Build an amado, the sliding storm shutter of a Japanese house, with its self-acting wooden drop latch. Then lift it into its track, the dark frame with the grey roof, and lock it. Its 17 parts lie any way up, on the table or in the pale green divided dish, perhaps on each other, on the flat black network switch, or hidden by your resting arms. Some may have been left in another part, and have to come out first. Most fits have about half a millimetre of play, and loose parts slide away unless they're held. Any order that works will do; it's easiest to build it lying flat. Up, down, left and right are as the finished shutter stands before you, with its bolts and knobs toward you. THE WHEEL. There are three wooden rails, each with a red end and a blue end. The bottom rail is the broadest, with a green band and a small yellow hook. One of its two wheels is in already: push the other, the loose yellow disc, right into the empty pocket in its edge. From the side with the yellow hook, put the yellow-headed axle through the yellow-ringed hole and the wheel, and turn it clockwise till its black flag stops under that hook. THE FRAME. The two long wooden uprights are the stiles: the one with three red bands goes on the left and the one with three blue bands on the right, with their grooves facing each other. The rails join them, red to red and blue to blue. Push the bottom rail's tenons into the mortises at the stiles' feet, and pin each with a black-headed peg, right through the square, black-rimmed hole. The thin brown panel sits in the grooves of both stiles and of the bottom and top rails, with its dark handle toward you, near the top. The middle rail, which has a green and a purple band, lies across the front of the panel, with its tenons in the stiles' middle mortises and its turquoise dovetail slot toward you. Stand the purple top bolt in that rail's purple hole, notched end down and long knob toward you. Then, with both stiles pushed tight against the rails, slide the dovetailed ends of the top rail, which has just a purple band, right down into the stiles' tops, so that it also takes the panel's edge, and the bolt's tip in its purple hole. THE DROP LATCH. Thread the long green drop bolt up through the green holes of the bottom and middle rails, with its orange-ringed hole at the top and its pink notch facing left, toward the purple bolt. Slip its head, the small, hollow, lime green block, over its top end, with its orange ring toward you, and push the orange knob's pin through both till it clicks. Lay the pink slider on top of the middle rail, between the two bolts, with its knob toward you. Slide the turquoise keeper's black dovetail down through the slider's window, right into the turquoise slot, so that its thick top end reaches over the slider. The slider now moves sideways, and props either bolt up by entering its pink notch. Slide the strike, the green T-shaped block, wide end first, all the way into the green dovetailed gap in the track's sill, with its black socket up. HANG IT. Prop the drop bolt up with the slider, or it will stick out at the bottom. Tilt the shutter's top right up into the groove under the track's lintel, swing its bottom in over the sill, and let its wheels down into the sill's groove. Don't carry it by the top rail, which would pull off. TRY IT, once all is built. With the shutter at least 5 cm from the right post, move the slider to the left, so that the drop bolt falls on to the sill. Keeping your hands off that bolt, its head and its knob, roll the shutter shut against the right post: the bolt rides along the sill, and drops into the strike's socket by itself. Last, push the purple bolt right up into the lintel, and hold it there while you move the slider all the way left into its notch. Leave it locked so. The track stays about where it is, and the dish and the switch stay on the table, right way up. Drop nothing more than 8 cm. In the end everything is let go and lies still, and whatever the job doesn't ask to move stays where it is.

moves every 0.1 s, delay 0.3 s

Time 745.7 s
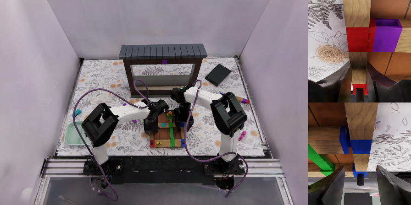C559 R532733342500597475600500498045 L489737339498600509600501506020

R502509493 L495508499499500504490
R503507493 L495508499500500503490
R503507493 L495508499500500503490
R503506492 L495508499499500504490
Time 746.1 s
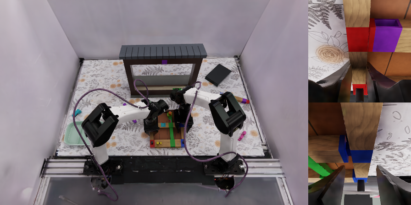C559 R532735342500597475600500498045 L489737339498600509600501506020

R503505493 L495508499499500504490
R502503496 L495508499499500504490
R500502499 L495508499500500503490
R500501500 L495508499500500503490
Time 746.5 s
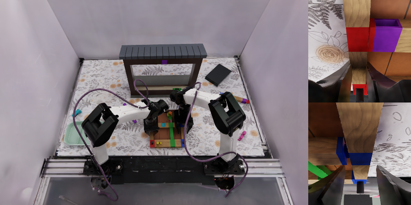C559 R532736341501597475600499498045 L489737339498600509600501506020

L495508499499500504490
L495508499499500504490
L495508499499500504490
R500499500500500501460 L495508499499500504490
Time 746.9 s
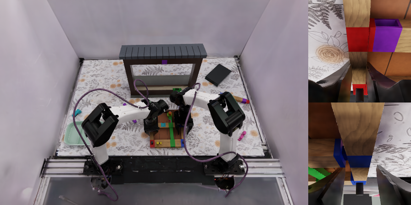C559 R533737340501597474600498499045 L489737339498600509600501506020

R500499500500500501460 L495508499500500503490
R500499500500500500466 L495508499500500503490
R501499500500500500481 L495508499499500504490
R500499500500500500481 L495508499499500504490
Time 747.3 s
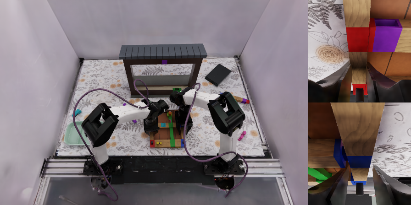C559 R533737340501596474600499499028 L489737339498600509600501506020

R500499500500500500481 L495508499499500504490
R500502501501499500490 L495508499500500503490
R500504502 L495508499500500503490
R500504502 L495508499499500504490
R500504502 L495508499499500504490
R500504502 L495508499499500504490
R500504502 L495508499499500504490
R500504502 L495508499500500504490
R500504502 L495508499500500503490
R500504502 L495508499499500503490
R500504502 L495508499499500504490
R499504504502498500490 L498506499500501502490
R498504506503497500490 L500503500500503500490
R491505508504498503490 L509502503501503496490
R484505511505498506490 L517501505502503493490
R477503511504498509490 L526498508503503489490
R472501512505499512490 L535495511505503485490
R465499513505499515490 L543491514506504481490
R465500513505499515490 L543491514506503481490
R466500513505499514490 L541492515505502482490
R466500513505500514490 L541492515505502482490
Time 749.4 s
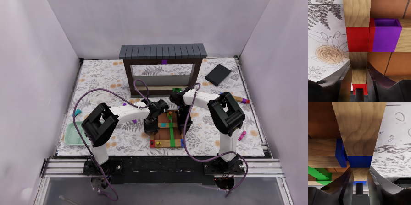C559 R532737340501596474600499500020 L489737339499600509600501504020

R467500513505500514490 L541492515505501482490
R467500513505501514490 L541492514505501482490
R467500513505501514490 L541492514505501482490
R467500513505501514490 L541492514505501482490
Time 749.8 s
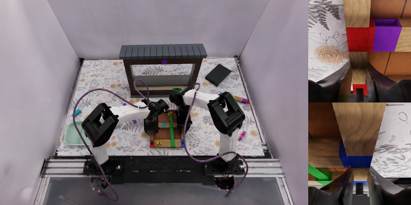C559 R532737340501596474600499501020 L489737339500600509600500503020

R467500513505501514490 L541492514505501482490
R468502516506499513490 L539494514505501483490
R469505519507498512490 L537497514506501484490
R469505519507498513490 L537497515506501484490
R469505519507498513490 L537497515506501484490
R469505519507499513490 L537497515505500484490
R469505519507499513490 L537497514505500484490
R469505519507499513490 L537497514505500484490
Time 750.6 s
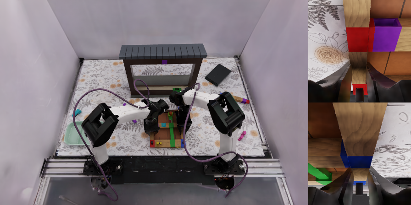C559 R532737340501596474600499501020 L489737339500600509600500503020

R469505519507499513490 L537497514506501484490
R469505519507499513490 L537497514505501484490
R469505519507499513490 L537497514505501484490
R469505519508499513490 L535496515506500484490
R469505519507499513490 L534496515506500485490
R469505519507499513490 L534496515506500485514
R469505519507499513490 L534496515506500485509
R469505519507499513490 L534496515506500485508
R469505519508499513490 L529496514505500487500
R469505519507499513490 L529496514505500487500
R469505519507499513490 L529496514505500487500
R469505519507499513490 L529496514506500487500
